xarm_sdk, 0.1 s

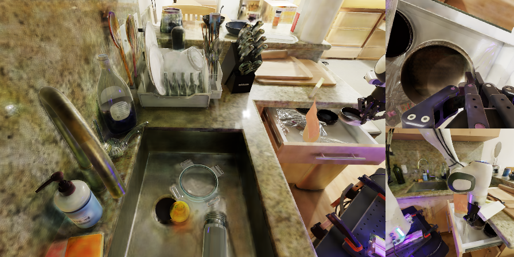R 331 -331 158, 0 -2 -100, -96 27 -1, 7. Camera 277 616 650, 58 -45 -68, -59 -81 3
arm.set_servo_cartesian([330.9, -330.6, 158.3, -179.7, -1.3, -105.9])
arm.set_gripper_position(67)

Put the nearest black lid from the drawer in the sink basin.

arm.set_servo_cartesian([316.2, -313.2, 197.9, -180.1, 0.0, -106.8])
arm.set_gripper_position(0)
